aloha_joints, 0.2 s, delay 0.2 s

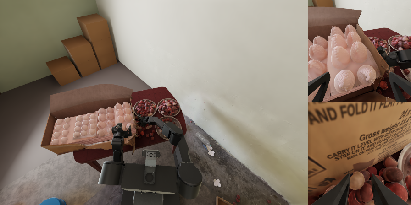R joints -61 -4 82 -37 -51 34 12, 540 177 59, 18 80 -57, 98 -20 2, 36. L joints 7 -8 7 142 9 3 -80, 364 247 284, 93 2 -36, 3 -100 1, 99. Camera -110 -20 1204, 63 4 -78, 7 -100 1
[0.115, -0.145, 0.120, 2.476, 0.165, 0.057, -1.393, 0.99, -1.062, -0.062, 1.433, -0.638, -0.884, 0.591, 0.214, 0.36]

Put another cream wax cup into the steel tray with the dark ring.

[0.115, -0.145, 0.120, 2.476, 0.165, 0.057, -1.393, 0.99, -1.041, -0.082, 1.443, -0.594, -0.879, 0.604, 0.191, 0.36]
